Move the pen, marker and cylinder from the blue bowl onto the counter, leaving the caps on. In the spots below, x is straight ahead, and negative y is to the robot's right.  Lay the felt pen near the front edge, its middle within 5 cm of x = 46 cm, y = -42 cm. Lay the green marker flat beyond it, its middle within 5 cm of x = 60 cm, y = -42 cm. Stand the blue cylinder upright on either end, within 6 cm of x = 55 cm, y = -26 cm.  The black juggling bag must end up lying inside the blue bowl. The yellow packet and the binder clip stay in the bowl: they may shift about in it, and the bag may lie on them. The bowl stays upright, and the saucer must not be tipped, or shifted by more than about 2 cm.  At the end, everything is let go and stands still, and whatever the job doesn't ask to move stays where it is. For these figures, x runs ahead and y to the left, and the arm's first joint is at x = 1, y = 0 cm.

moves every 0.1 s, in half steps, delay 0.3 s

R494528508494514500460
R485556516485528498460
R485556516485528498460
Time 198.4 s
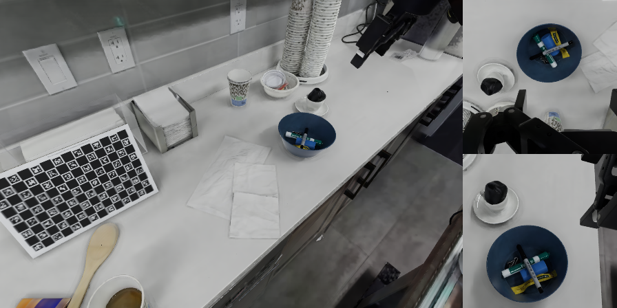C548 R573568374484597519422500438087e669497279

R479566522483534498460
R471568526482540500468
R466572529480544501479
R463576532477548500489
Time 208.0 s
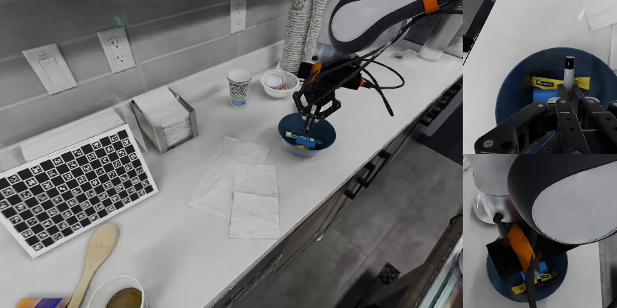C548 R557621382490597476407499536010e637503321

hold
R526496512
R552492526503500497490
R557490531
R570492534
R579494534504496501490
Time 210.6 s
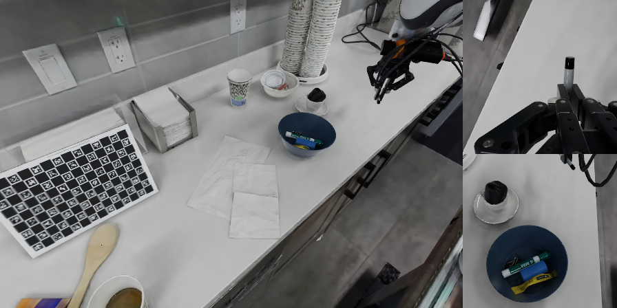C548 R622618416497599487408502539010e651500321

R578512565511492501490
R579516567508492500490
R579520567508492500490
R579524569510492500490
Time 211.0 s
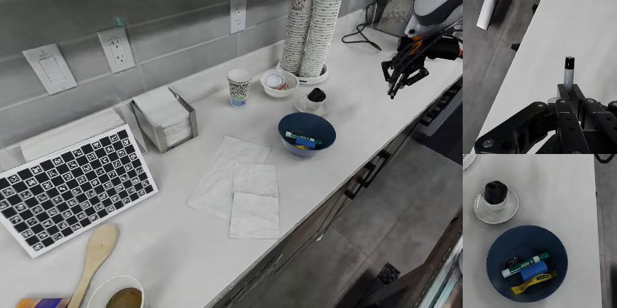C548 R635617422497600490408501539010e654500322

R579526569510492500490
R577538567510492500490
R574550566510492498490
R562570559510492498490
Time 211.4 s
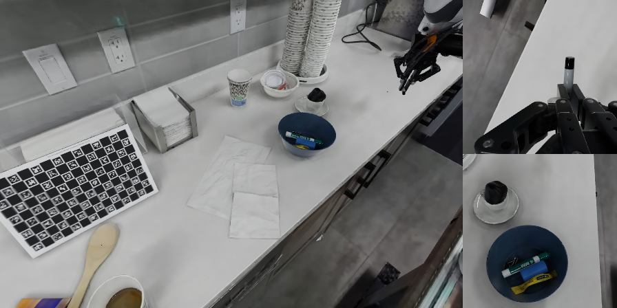C548 R648618429498600493408501539010e655501325

R552588553508492500490
R543594549508492500490
R527574541507494502490
R515568535507494502490
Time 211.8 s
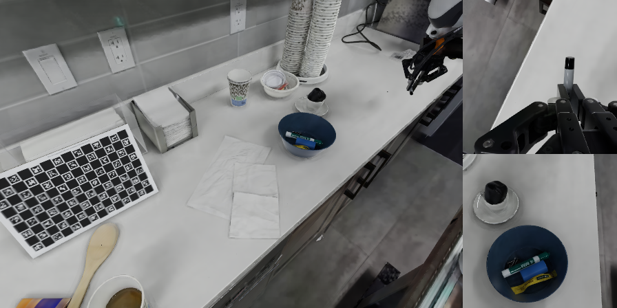C548 R659623435500600496408501538009e656504331

R505562530509496504490
R502560526509496504490
R501556522507496504490
R502552518507494504490
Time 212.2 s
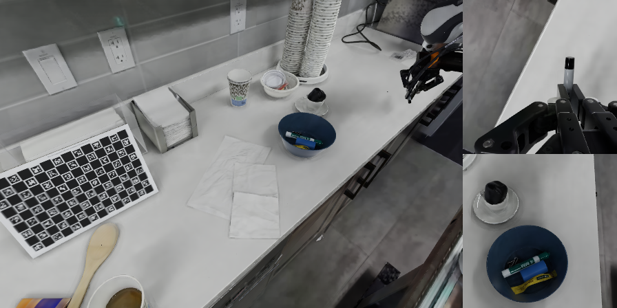C548 R664633438502600497407503538009e656507337

R500538516507494504490
R500534515507494504490
R497532513505496505490
R497534511506496507490
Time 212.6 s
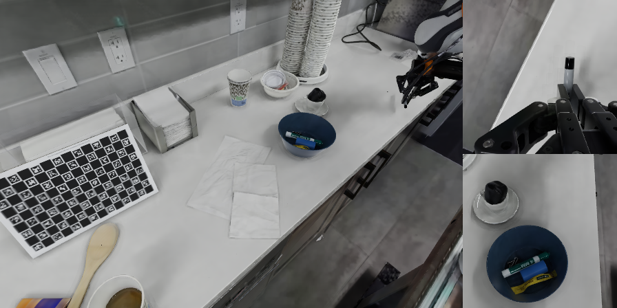C548 R665639439502600498407503538009e655510341

R497534511506496507490
R497534511505496505490
R497532511505496505490
R495528512505496505490
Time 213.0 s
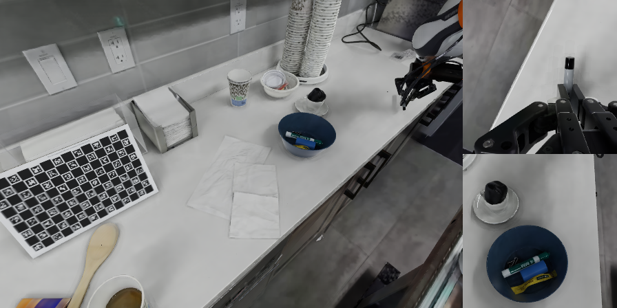C548 R665642440502600498407503538009e655511342

R495524512505496505490
R495518512506496507516
R493516512506496507516
R495516512506496507516
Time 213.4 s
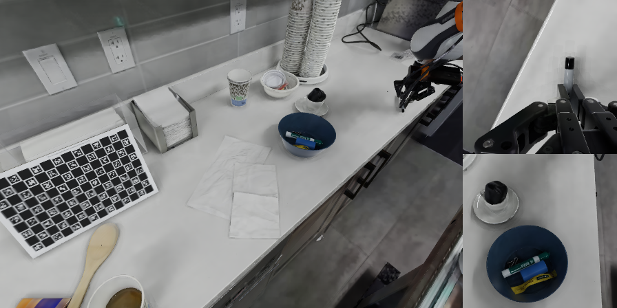C548 R665644440503600498407503538009e655512343

R495516512505494505507
R496516509505496505500
R497512505
R498506500
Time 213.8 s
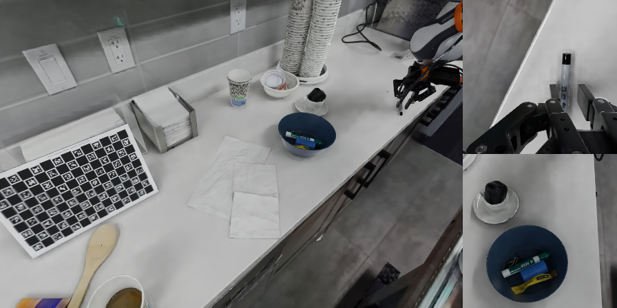C548 R665644440501600499407502537026e655512344

hold
hold
R498496499
R500496498
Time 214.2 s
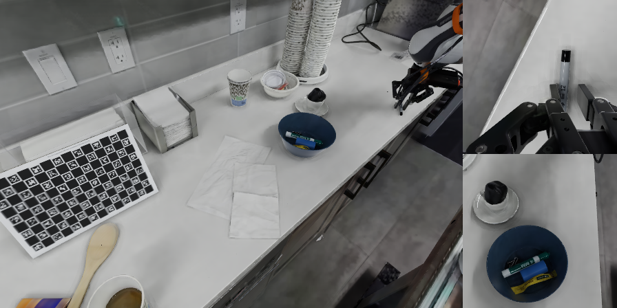C548 R665646441500600501407500536026e655513345

R500496498
R500496498
R500496498
R500496498
R500496498
R500498498
hold
R499466496
R497434497500498498500
R485396489501484496500
R472372478498470492500
R458380465498464490500
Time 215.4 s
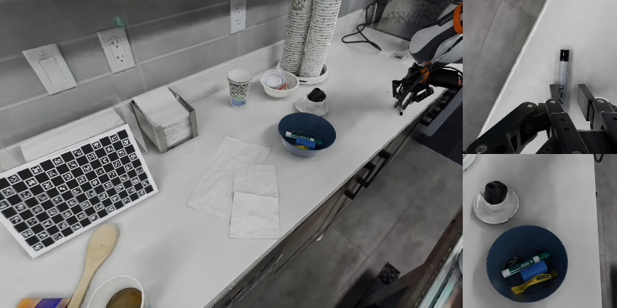C548 R665645442499600502407499536026e655512343

R450398457498462490500
R440432449497464488500
R433458447497464488500
R431472447497466488500
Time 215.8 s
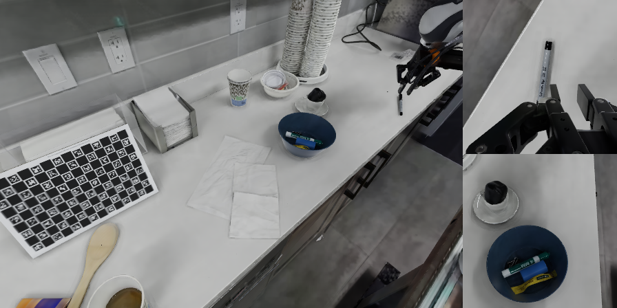C548 R661630442500600504404499526026e656506336

R429484448497466488500
R427492448499466488500
R430496452501466487500
R429498454501466487500
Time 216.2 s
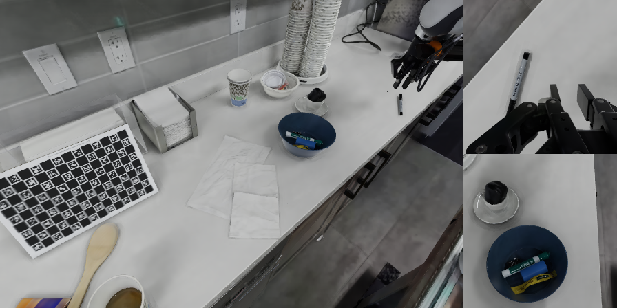C548 R648620436502600506400502507026e655501326

R428498458503466489500
R427496463503466489500
R427496465505466488500
R425496465505466488500
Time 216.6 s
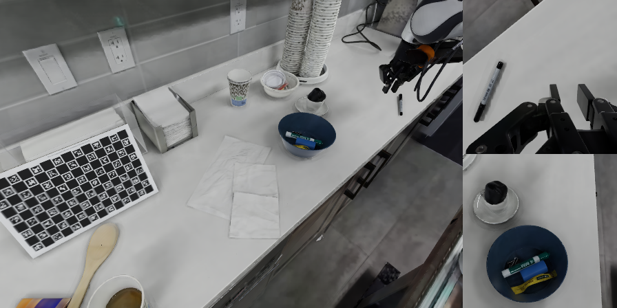C548 R635620428505600506401506490026e653500321

R426498467506466490500
R426498467506466490500
R426498467506466490500
R426498469506466490500
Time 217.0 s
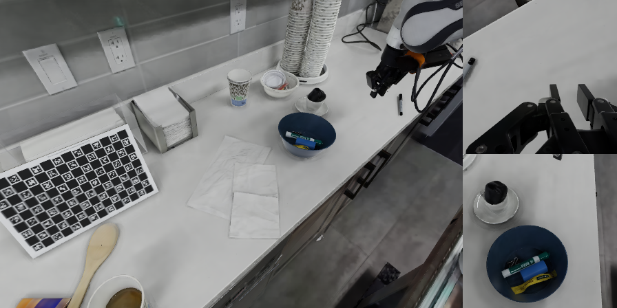C548 R623620422507599508403509476026e652499318

R424496469506466490500
R424496469506466490500
R425496471506466490500
R423498472506466490500
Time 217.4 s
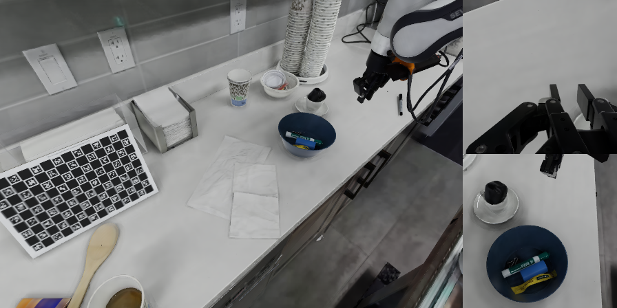C548 R608620415509599511410513458026e650498315

R421498472506466490500
R421498474506466490500
R421498474506466490500
R420500477506466490500
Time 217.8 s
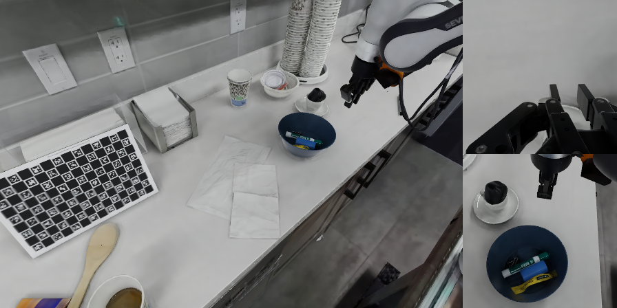C548 R596620409510599514419516444026e648498313

R418500479506468490500
R415502482506468490500
R410502485506466490500
R410504487506466490500
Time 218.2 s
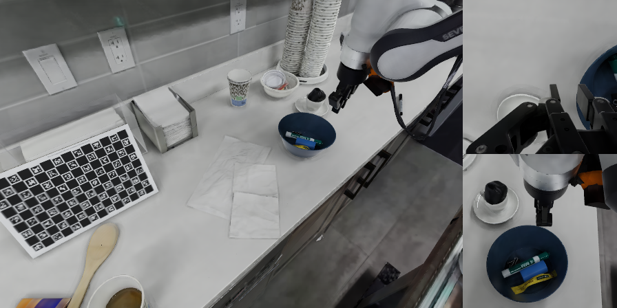C548 R583619402510598517429519432026e645498312

R408506488505466488500
R408506488505468488500
R413506489503470489500
R434506498503478489500
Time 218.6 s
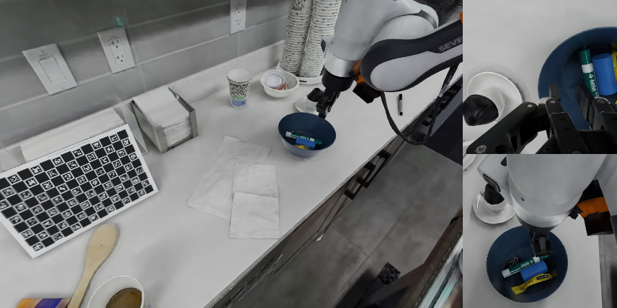C548 R571619396509597521442522421026e643498312

R448512505503480489500
R457516509503482489500
R459520510503484489500
R462520512504486491500
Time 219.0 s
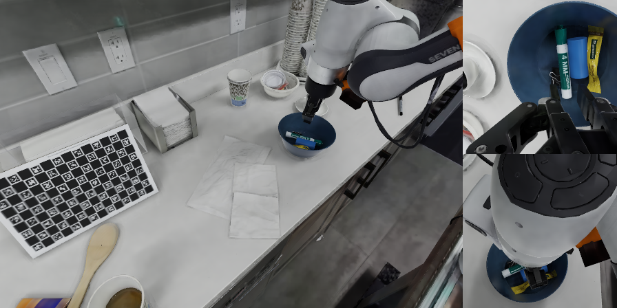C548 R559619391507597524455525414026e639500313

R466516513502490491500
R475518517502490493500
R481518521502492493500
R485520524504492493500
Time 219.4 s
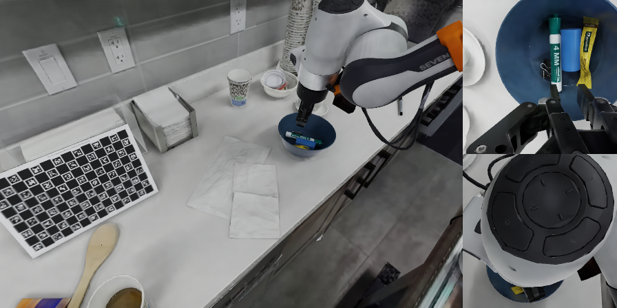C548 R554621389507597525462526411026e636501315

R485522524504492493500
R483524523505492495500
R483520523503492497500
R483514521503494497500
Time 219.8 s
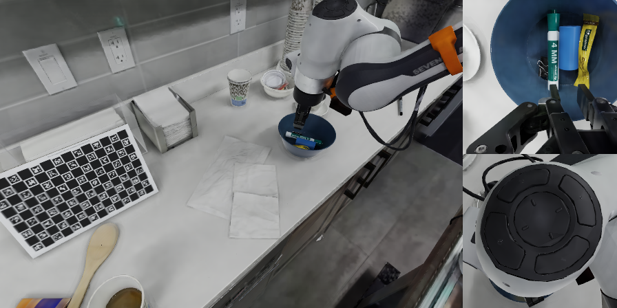C548 R553623389508596525465526410026e635502317

R485508522503496497500
R485504522
R485504522
R487504522
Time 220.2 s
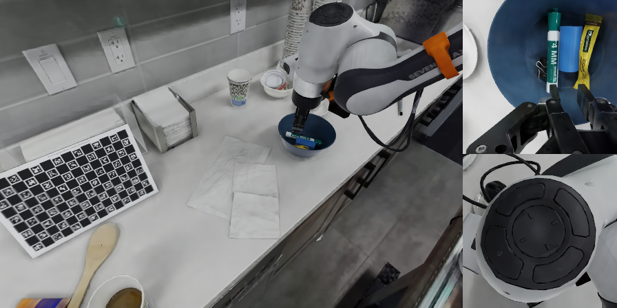C548 R553626389509596525468527409026e633503318

R490506517
R493506512
R498504507
hold
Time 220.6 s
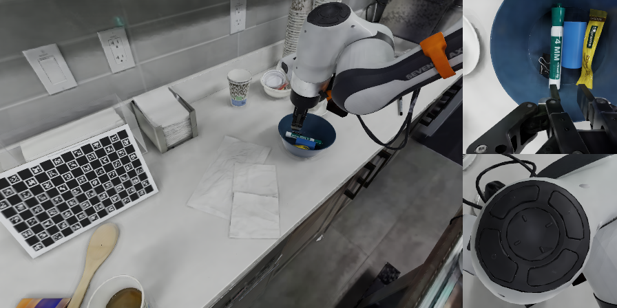C548 R551626391509596527469528409026e633503319

R504496499
R505496497
R505496497
R505496497
